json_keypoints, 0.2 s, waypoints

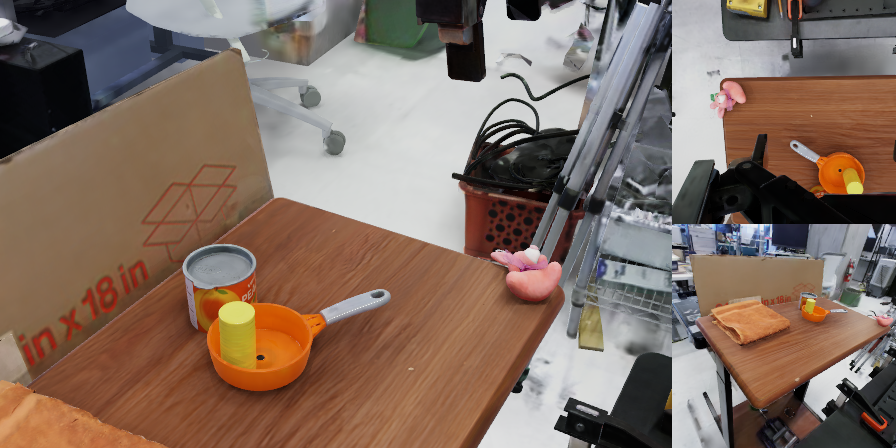R 444 -68 302, -11 -11 -99, -4 99 -11, 88. Camera 251 411 491, 47 -71 -53, -84 -55 0
{"arm": {"points": [456.7, -54.1, 421.0, 445.6, -121.5, 308.4, 441.5, -13.9, 296.5]}}

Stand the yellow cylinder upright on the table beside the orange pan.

{"arm": {"points": [494.8, -39.1, 400.5, 486.0, -103.9, 286.2, 483.1, 4.1, 276.7]}}
